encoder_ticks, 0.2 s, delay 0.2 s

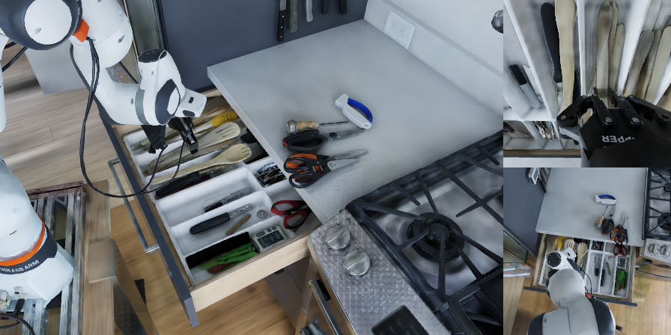R joints 32 19 5 -142 -31 171 50, 384 326 -100, 17 5 -98, -28 96 0, 29. Camera 376 -559 798, 14 64 -75, 98 -21 0
2418,2267,2101,435,1696,3989,2615,29

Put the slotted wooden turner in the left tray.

2421,2256,2097,423,1690,3992,2624,0
